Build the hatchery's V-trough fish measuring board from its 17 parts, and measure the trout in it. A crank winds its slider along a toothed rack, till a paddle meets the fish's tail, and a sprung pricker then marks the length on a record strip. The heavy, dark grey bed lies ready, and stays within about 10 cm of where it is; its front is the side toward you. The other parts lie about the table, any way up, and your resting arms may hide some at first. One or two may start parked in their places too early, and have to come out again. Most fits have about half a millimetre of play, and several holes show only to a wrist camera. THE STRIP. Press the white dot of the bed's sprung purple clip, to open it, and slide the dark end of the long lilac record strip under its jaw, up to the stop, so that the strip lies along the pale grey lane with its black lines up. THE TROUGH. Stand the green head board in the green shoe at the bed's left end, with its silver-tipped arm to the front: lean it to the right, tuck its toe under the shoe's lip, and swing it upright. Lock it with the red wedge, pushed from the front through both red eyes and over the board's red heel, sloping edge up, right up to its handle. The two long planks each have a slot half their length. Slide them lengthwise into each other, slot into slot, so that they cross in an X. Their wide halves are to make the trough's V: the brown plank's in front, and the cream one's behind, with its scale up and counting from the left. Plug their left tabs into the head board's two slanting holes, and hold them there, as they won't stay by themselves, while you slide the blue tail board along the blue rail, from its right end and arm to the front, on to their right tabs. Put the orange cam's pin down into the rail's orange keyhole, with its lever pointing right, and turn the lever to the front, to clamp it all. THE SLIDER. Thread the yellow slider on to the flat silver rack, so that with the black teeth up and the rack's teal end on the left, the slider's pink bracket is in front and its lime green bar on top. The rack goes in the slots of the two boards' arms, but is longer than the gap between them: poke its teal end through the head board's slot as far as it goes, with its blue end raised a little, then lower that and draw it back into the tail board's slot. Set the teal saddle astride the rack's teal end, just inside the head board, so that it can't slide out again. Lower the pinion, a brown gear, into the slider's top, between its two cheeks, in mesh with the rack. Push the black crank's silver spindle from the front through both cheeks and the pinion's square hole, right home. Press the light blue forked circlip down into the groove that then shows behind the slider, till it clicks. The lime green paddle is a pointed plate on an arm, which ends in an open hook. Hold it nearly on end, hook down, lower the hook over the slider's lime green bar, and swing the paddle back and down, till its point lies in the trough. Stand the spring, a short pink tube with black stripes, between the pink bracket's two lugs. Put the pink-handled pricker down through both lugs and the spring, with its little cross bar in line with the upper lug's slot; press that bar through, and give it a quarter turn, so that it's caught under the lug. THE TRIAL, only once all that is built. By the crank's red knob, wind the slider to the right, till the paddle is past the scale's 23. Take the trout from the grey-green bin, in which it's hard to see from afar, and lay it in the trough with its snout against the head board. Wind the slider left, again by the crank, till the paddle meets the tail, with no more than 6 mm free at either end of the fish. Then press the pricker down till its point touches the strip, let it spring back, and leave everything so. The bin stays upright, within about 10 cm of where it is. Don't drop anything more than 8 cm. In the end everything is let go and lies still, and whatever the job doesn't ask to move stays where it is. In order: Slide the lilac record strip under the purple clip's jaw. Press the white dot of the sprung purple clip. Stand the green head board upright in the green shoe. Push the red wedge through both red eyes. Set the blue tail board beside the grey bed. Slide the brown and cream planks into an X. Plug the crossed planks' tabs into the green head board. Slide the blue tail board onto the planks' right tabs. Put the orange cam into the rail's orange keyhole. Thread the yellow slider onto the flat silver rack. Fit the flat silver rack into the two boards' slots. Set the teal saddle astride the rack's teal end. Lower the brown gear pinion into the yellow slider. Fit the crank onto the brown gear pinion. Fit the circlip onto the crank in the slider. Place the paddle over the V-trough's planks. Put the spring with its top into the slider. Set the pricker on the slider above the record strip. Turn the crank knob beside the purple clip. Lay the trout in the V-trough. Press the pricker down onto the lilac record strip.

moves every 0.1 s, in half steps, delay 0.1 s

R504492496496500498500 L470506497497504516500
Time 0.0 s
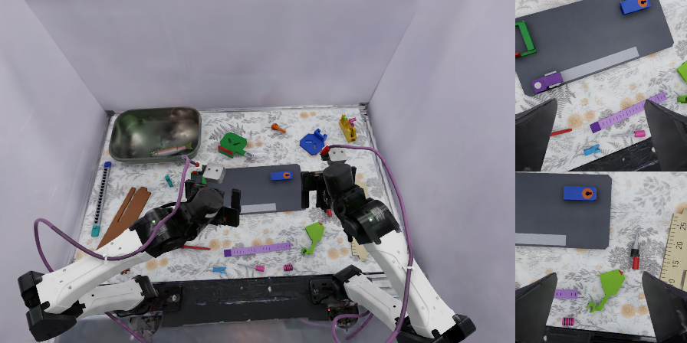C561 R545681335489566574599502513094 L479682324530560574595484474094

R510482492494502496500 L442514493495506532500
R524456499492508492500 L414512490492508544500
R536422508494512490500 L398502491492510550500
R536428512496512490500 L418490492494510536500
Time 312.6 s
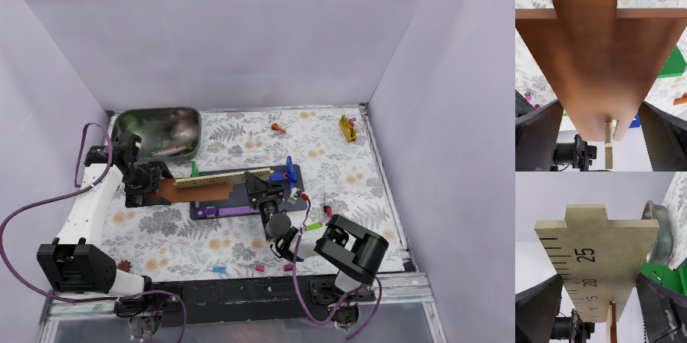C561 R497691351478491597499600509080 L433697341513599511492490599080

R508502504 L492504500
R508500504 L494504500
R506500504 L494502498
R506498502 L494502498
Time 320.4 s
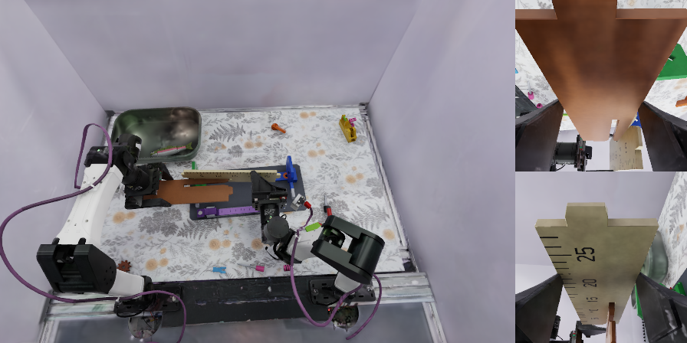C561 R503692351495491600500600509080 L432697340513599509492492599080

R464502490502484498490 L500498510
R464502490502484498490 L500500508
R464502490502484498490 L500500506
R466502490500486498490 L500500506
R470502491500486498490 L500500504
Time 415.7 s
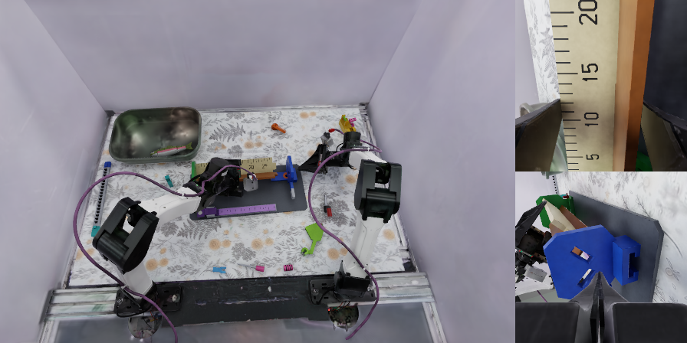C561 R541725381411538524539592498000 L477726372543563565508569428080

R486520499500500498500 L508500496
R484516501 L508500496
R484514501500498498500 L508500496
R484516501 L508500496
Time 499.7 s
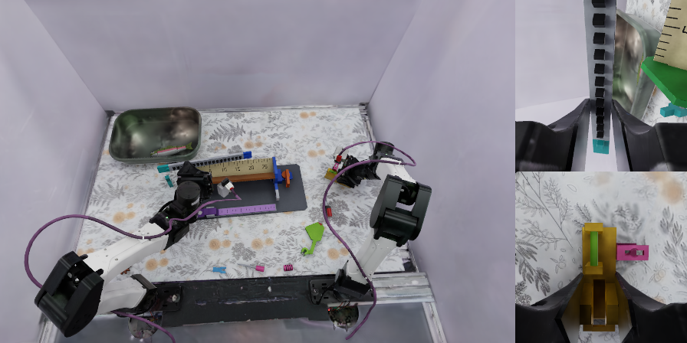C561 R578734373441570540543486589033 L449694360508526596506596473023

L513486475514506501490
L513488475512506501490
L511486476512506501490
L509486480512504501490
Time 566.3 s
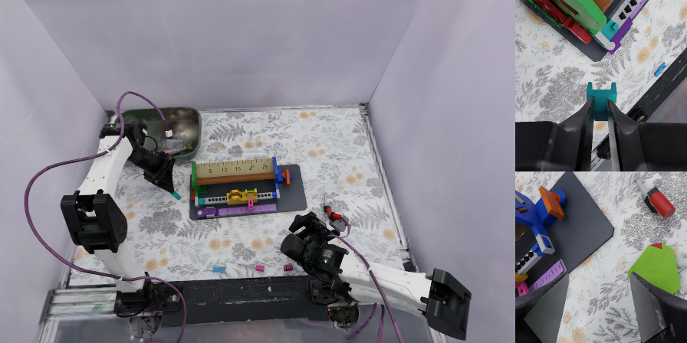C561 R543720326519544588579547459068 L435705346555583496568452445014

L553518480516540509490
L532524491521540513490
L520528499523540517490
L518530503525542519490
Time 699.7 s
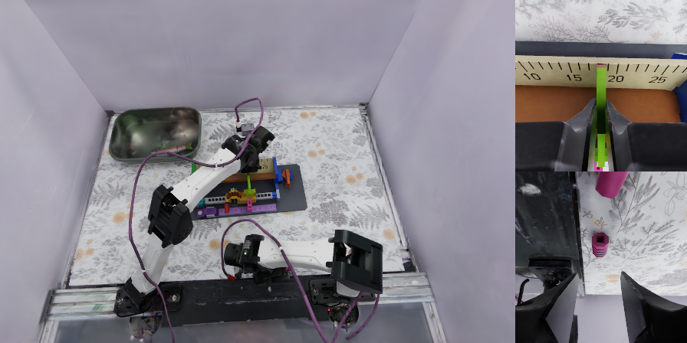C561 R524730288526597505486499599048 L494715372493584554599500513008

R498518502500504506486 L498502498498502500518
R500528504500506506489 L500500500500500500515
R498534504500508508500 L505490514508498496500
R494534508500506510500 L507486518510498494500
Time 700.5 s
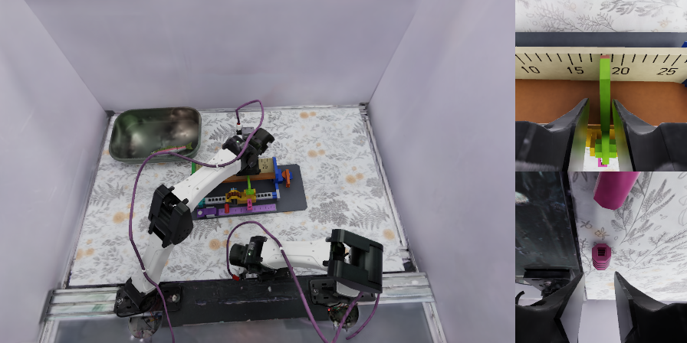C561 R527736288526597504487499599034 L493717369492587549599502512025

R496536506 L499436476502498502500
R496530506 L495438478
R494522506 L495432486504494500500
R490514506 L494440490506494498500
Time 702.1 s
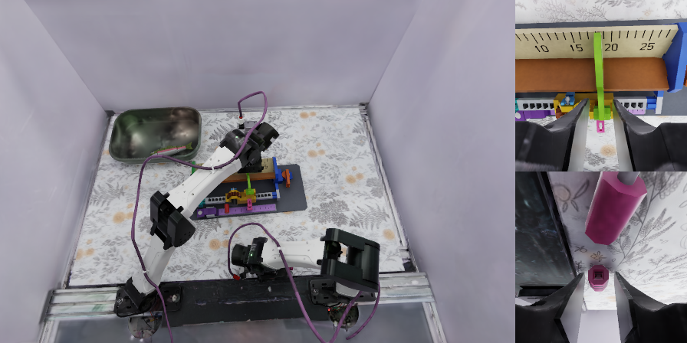C561 R527742289523597505489498599034 L496703365494586551600501509025

L498486502504494500500
L498488500
L498488500
hold
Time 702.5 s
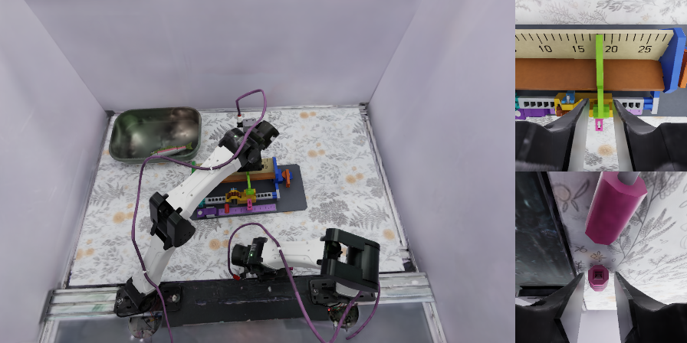C561 R527742289523597505488498599034 L496700365494585553599500512025

L498508498
L500508500
L500506500
L500506500
L500506500
L500506500
L500506500
L500506500
L500506500
R500500500498500498466 L500506500
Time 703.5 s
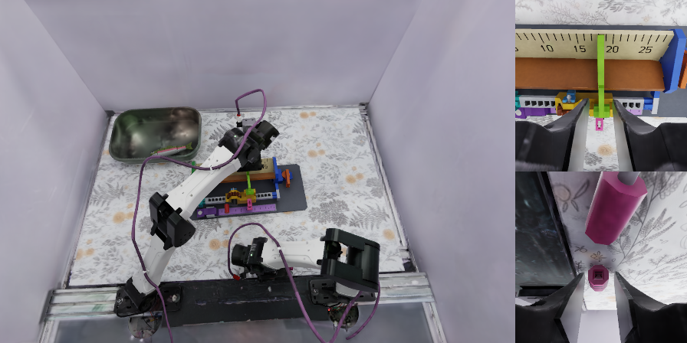C561 R527742289523597505488498599034 L495700365493585553599501513025

R500500498498500498466 L500504500
R500500500498500498478 L500504500
R498500500500500500482
R496500500500500500482
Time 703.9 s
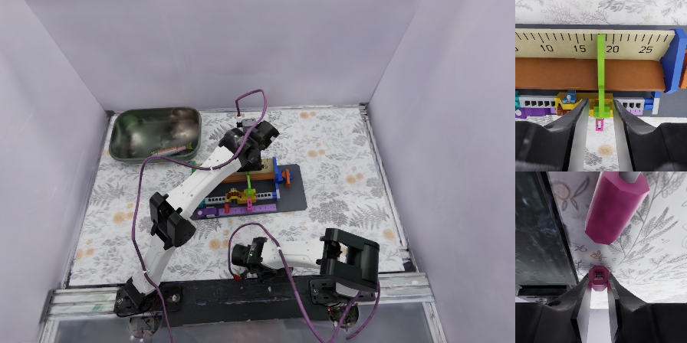C561 R527742289524597504488498599019 L495700365493585552599501513025

R496500500500500500482
R502484498
R506468498498500496490
R500452500500500500490
R490440502502500506490
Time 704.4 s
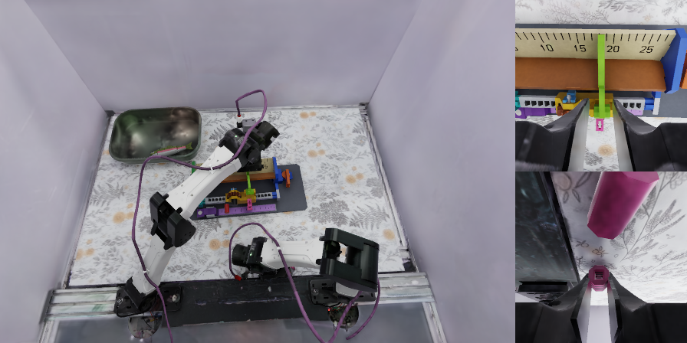C561 R528740289527596504488500599019 L495700365493585552599501513025

R488450501502500508490
R492464502502500506490
R498480500
R498488500
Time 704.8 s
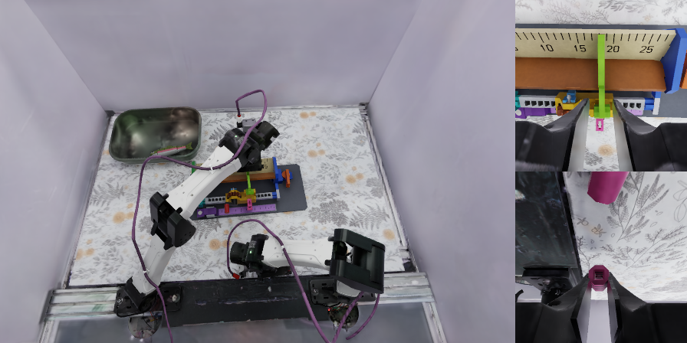C561 R527735289526597504488499599019 L495700365493585552599501513025

R496488500
R494490502
R492490502
R492492502502500506490
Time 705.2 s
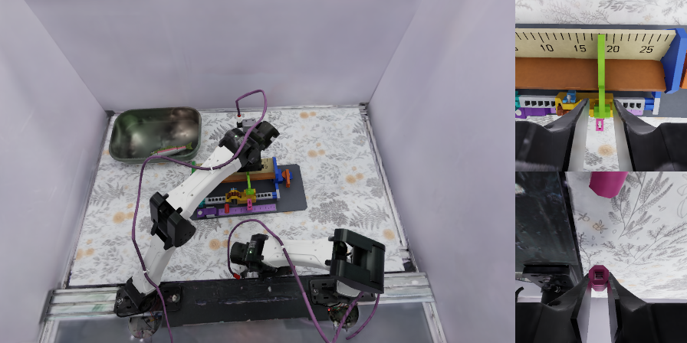C561 R528735289526596504488499599019 L495700365493585552599501513025

R494494502
hold
hold
hold
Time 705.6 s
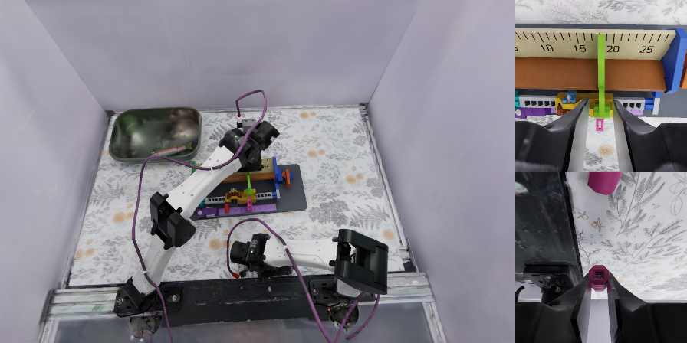C561 R527733289524597504488498599019 L495700365493585552599501513025

hold
R484502509508510508490 L499494488498498498500
R469502519515520517490 L495490474498494498500
R457500526521530527490 L494486464496494496500
R446500534527536533490 L494472456498492494500
R444496539532540536490 L496452458503492488500
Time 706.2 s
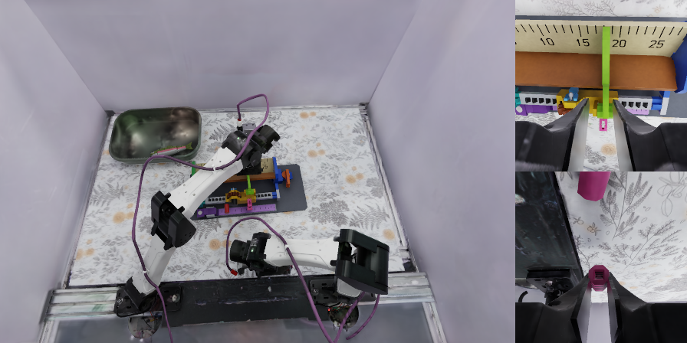C561 R525733290520598506495495600019 L494705362489587548599505513025

R444496541534542536490 L496440462507490482500
R448494542534544536490 L489444467505490482500
R450494542534546536490 L487454475505490482500
R454492540534548536490 L491462480503490482500
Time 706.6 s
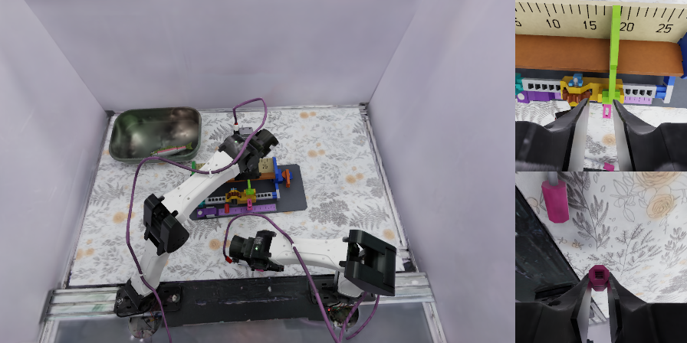C561 R519732294508598516513483598019 L493702357490587548599503516025

R458494540532548536490 L489468479503490482500
R462494538532548536490 L489466479503490480500
R464496538532546536490 L489464479503492480500
R468498539532546536490 L487460479505492478500
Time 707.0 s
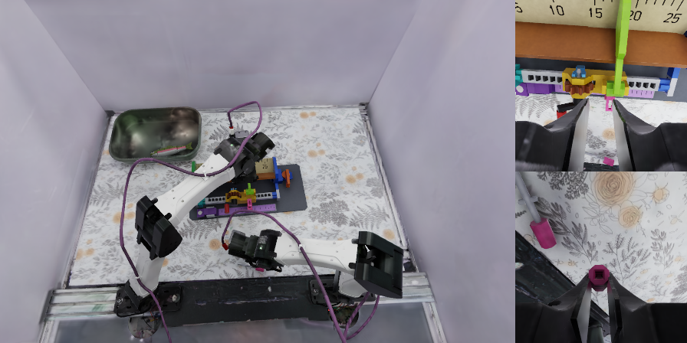C561 R513730298498596528534475590019 L491703354491588546598501518025

R470498539532546536490 L483460481505490478500
R470496539532546536490 L477464479505490480500
R468494539532546538490 L475462481505490480500
R468494541534546540490 L471464479505490480500
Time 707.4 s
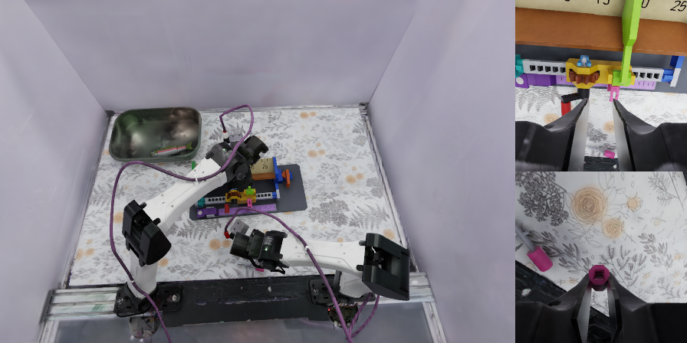C561 R510728302492591540554471579019 L488702350495589545598496519025

R468494541534546540490 L469466475503490480500
R468492543536544542490 L463468468503490480500
R464490546536544544490 L460468464503490480500
R464492550538542544490 L456470458503490480500
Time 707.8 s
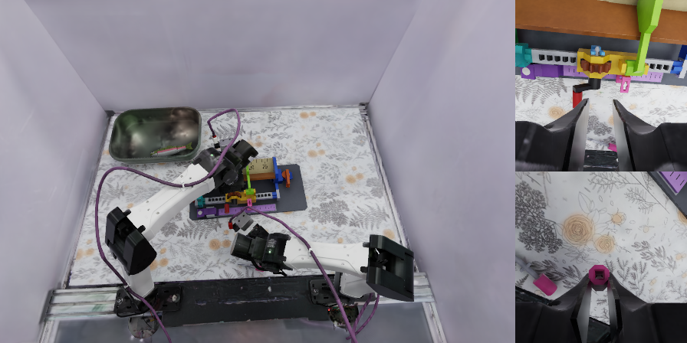C561 R507727307488584552572471563019 L483701345497590544597492521025

R459490554538542546490 L452470454505490480500
R457492562540542546490 L450474448503490480500
R455494570540542546490 L449478444503488480500
R452500578538542546490 L448482446501488480500
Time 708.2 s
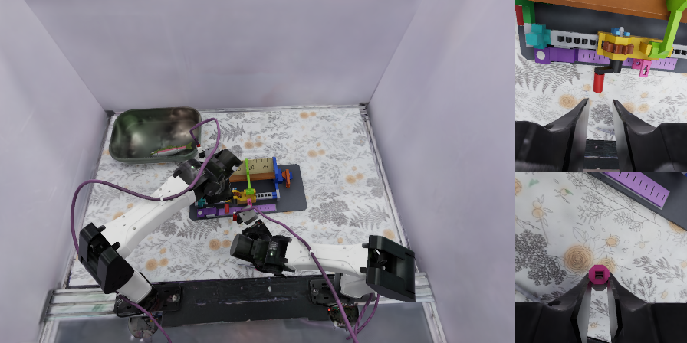C561 R503726313484574566585477547019 L475700337501590544596488524025

R454508586538542544490 L450488446501488480500
R460510588534542542490 L460490454501490480500
R466506585532538540490 L470492463501492482500
R469502575528532535490 L481492473501492484500
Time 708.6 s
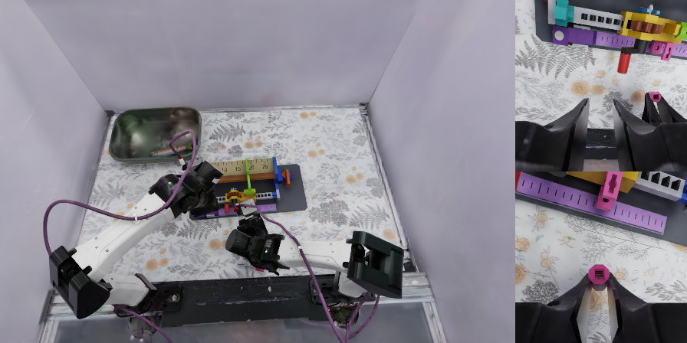C561 R498727323485563577594485530019 L466700328504590543595483527025

R477498557525526529490 L489492483499492486500
R486502547521522523490 L491494488499492488500
R494504542517520519490 L490494490501492488500
R498508540515520517490 L490494490500494490500
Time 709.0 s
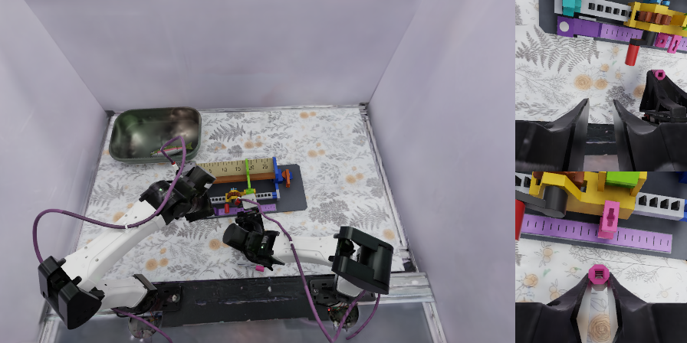C561 R494728329486556582597493521019 L464700325507590543594480528025

R502510536513518515490 L492490492500494490500
R503510532513518513490 L494488494500494490500
R503510532514516511490 L492492494500494490500
R505512532512516511490 L490492492500494490500
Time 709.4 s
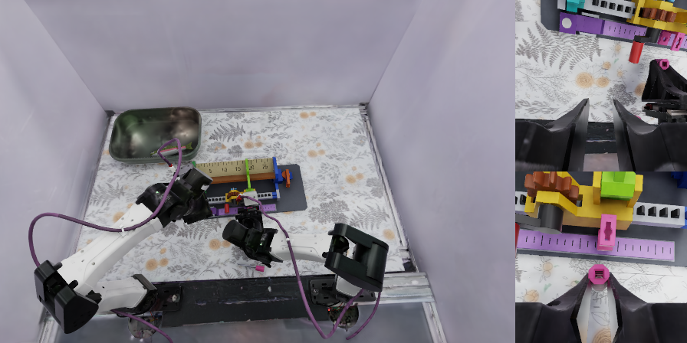C561 R494729333488553584599496517019 L463701323508590542593479529025

R505510528512514511490 L492490494502494490500
R505504522512514509490 L496488498502494492500
R503502516512512509490 L500490498502494492500
R503502514510510506490 L500490500500494494500
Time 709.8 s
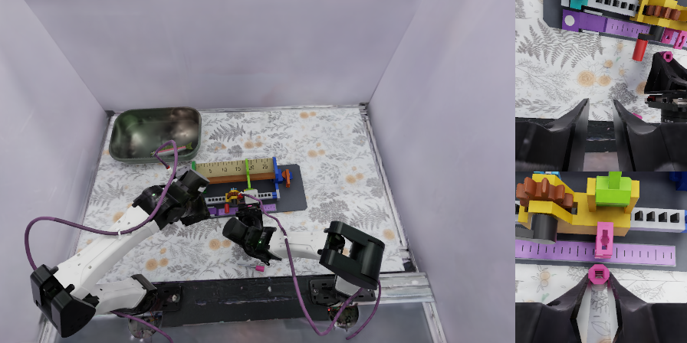C561 R494730335490552585599497514019 L462701322508590542593478529025

R503502512510510506490 L500490500500494494500
R503502512510510506490 L500490500500496494500
R504502510508508506490 L500490500502496494500
R504502506506506504490 L500492500502496494500
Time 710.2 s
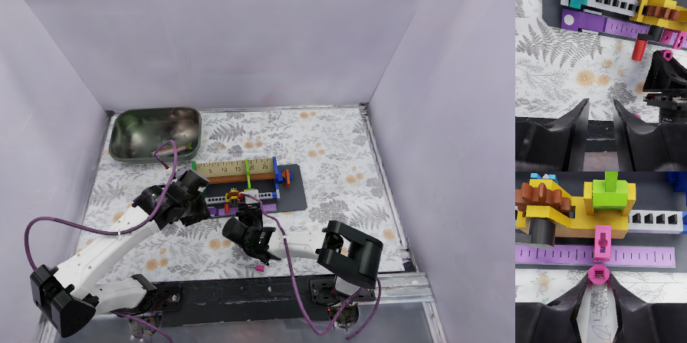C561 R494730336491550586599498511019 L462701322509590542592477530025

R502500504 L500494500
hold
hold
L500504500
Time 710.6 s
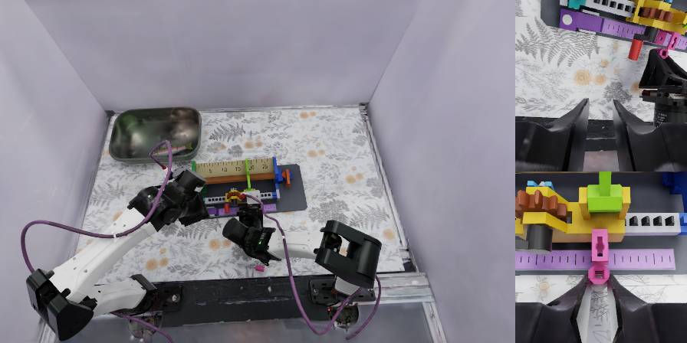C561 R494730337492548587600499509019 L462699322510589544591474532025

R502504498
R502504498
R502504498
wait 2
R500498504502498500490
R500494508504498500490
R502492510
R500488510
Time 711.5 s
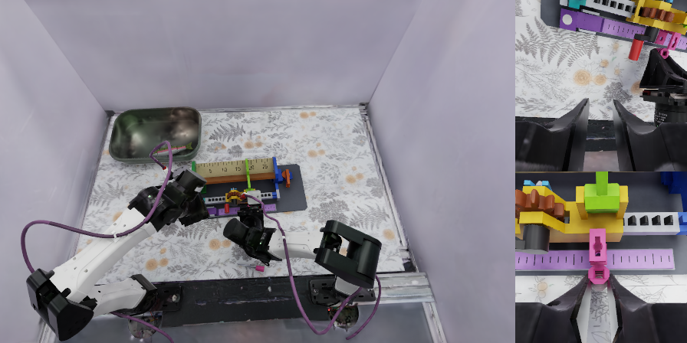C561 R495730337492548588600500509019 L462700322510589544591474532025

R498484508
R496480506
R496480504
R494480504
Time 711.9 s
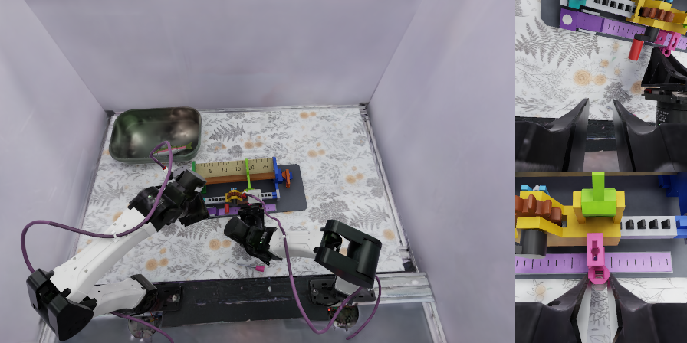C561 R495730338493547588600499508019 L462700322510589544591474532025

R494480504
R494480504
R494480504
R494480504
R494480504
R492482502
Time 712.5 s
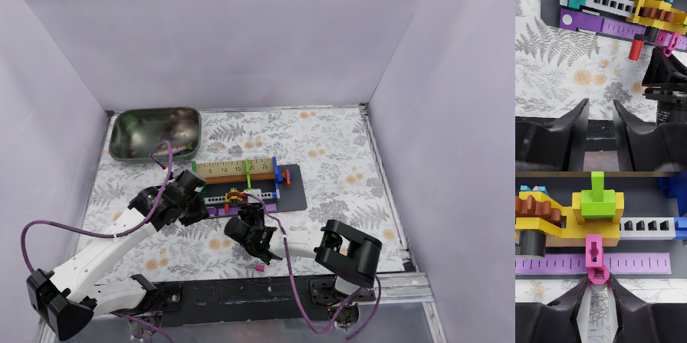C561 R496729338493547588600498509019 L462700322510589544591474532025

R492486502
R494492502
R494496500
R496498500
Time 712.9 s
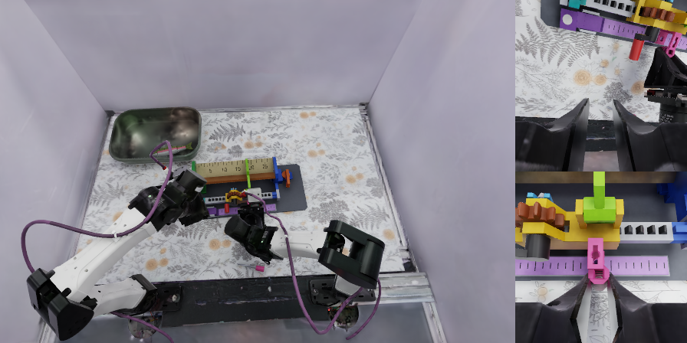C561 R495728339492546588600499509019 L462700322510590543591474532025

R496498500
R496498500
R496500500
R496500500
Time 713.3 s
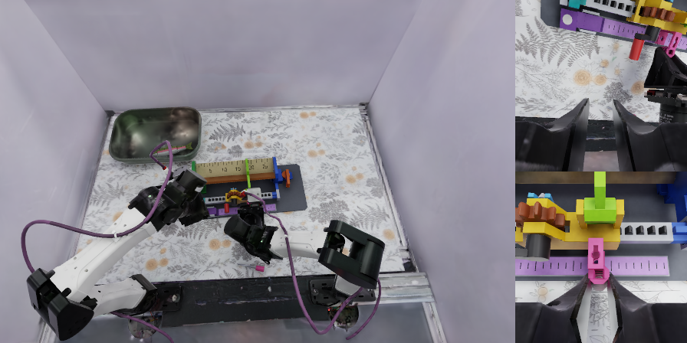C561 R495728339492546588600499509019 L462700322510590543591474532025

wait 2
R492492504508500504490
R486486509516500507490
R485484511522500507490
R487488513526502507490
R493490518530504509490
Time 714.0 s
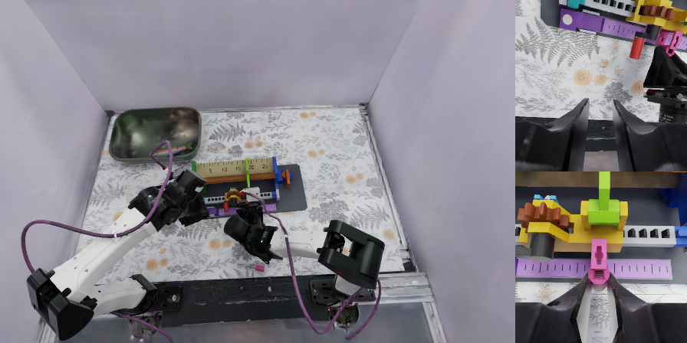C561 R494727339490544589599499511019 L462700322510590543591474532025

R495488520532506509490
R501490522530508507490
R505492522528508507490
R509498520524508505490
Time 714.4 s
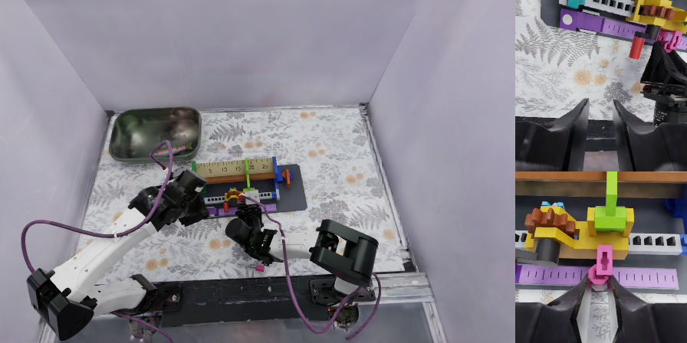C561 R493727341488536592599499513019 L462700322510590543591474532025

R511502519520508505490
R513502519518510505490
R513502517514510505490
R513502517510508504490
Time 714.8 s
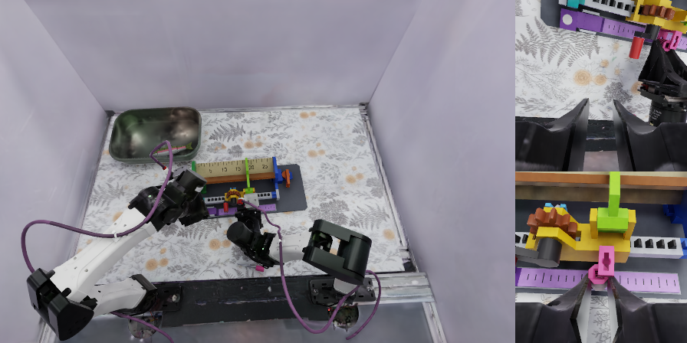C561 R492728341488530595599498513019 L462700322510590543591474532025

R513502515508508504490
R513502515508508504490
R513502515508508504490
R513502515506508504490
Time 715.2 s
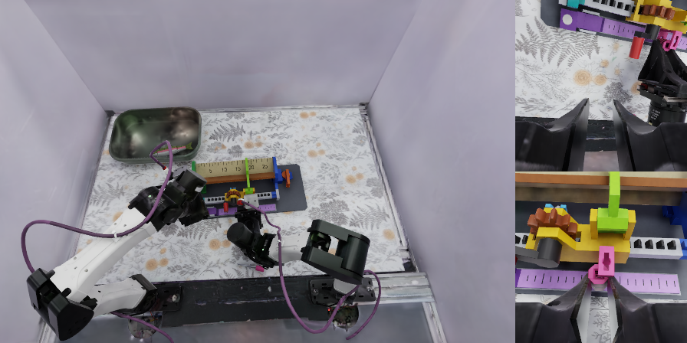C561 R492727341488529595599498513019 L462700322510590543591474532025

R513502515506508504490
R513502515506508504490
R513502515506508504490
R513502515506508504490
R513502515506508504490
R513502515506508504490
R513502515506508504490
R512502509506508504490
R510502502506508504490
R510504502506508504490
R508502498506508504490
R506500494506508504490
R508500492506508504490
R510500492506508504490
R512502495504508504490
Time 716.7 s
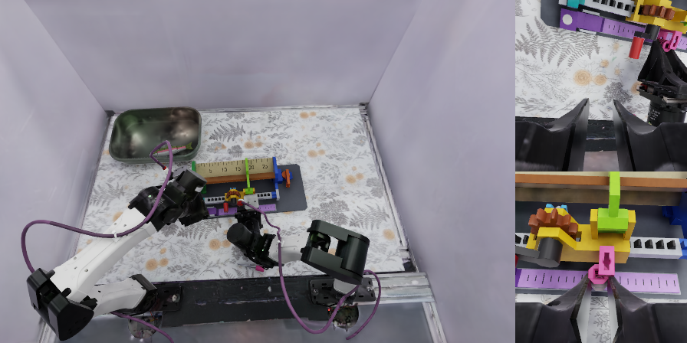C561 R492727341488528595599498513019 L462700322510590543591474532025

R512502497504508504490
R512502497504506502490
R512502497504506502490
R512502497504506502490
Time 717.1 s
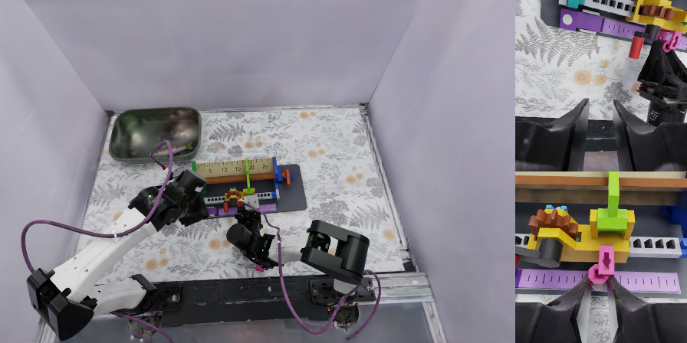C561 R492727341489528595599499512019 L462700322510590543591474532025

R512502497504506502490
R510502496504506502490
R508502498
R504502500
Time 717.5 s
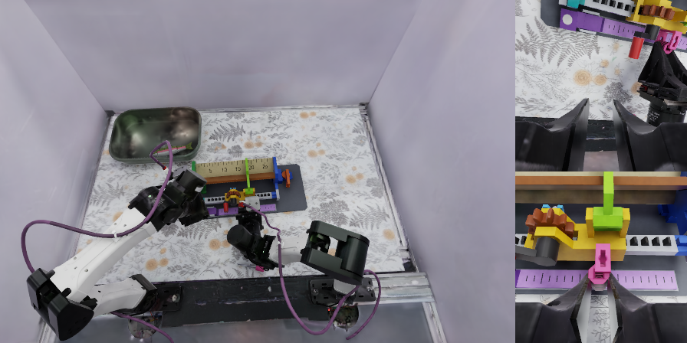C561 R493727340490527596599499510019 L462700322510590543591474532025

R502502502
hold
hold
hold
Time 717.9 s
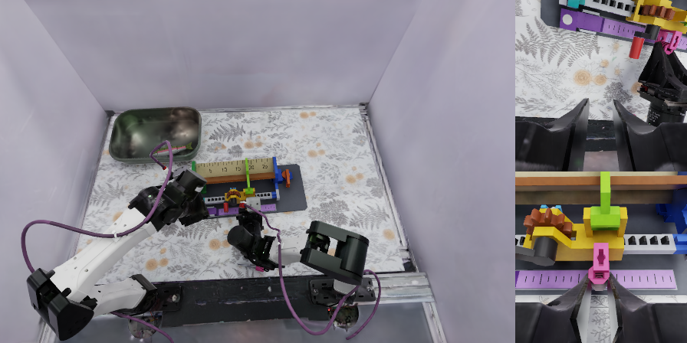C561 R493727340491526596600500509019 L462700322510590543591474532025

hold
hold
R502502504
R504502506
R504504506
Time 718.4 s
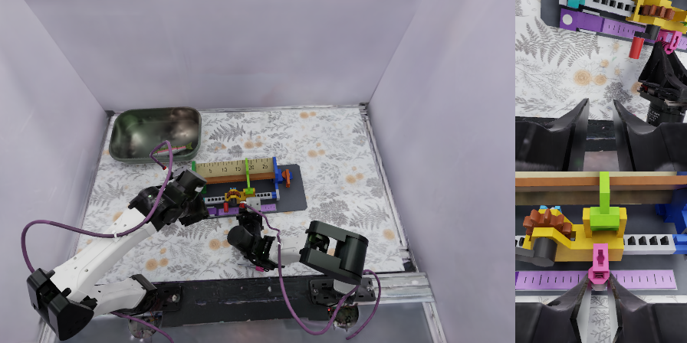C561 R494727340491526596600500509019 L462700322510590543591474532025

R504506506
R504506510
R503506512
R503506514
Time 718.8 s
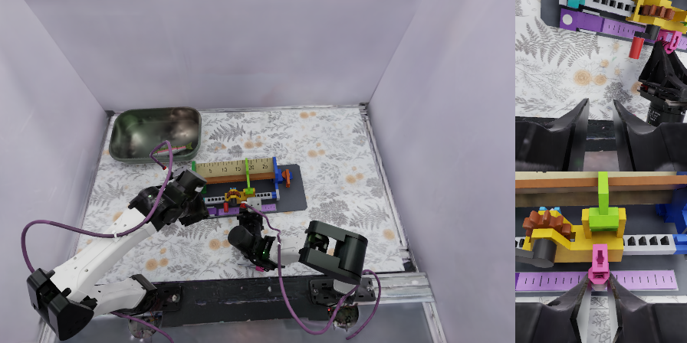C561 R494727341492525596600502508019 L462700322510590543591474532025

R501506512
R499506512498496494490
R497506512498496494490
R498506510498496494490
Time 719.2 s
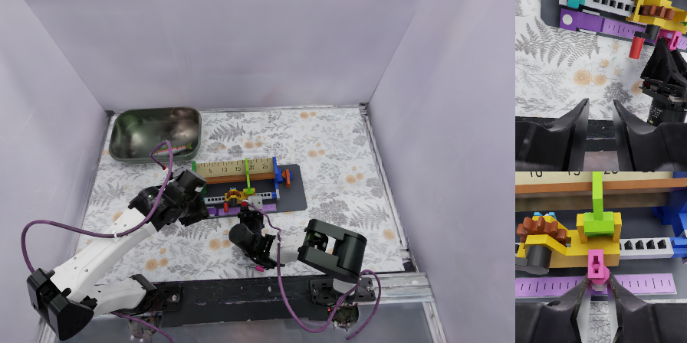C561 R494727342493524597600502507019 L462700322510590543591474532025

R498506508498496496490
R496504506496496494490
R496506506496496494490
R498504504496494494490
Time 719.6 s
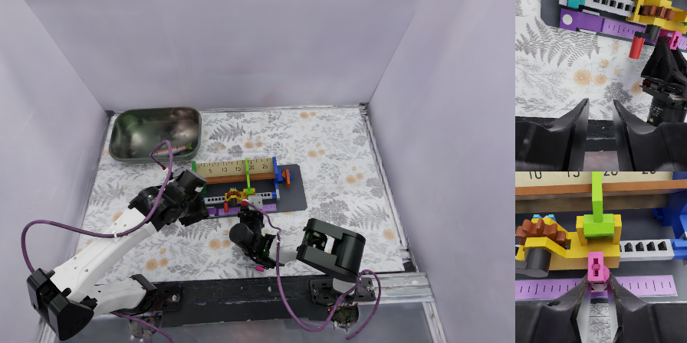C561 R494727343493524597600502507019 L462700322510590543591474532025

R496504504496496494490
R496504504496496496490
R496504502
R496502500
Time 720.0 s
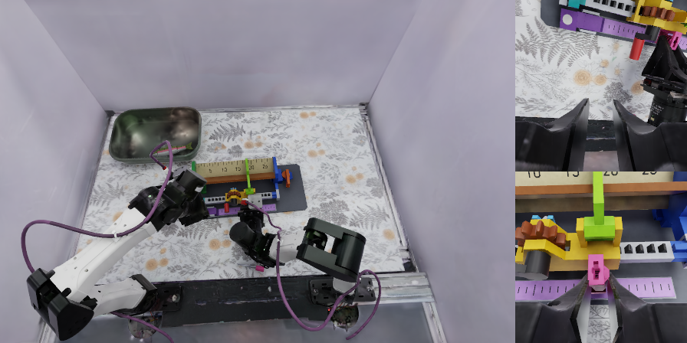C561 R495728343493525597600501507019 L462700322510590543591474532025

R496502498
R496502496
R496502496
R496502496
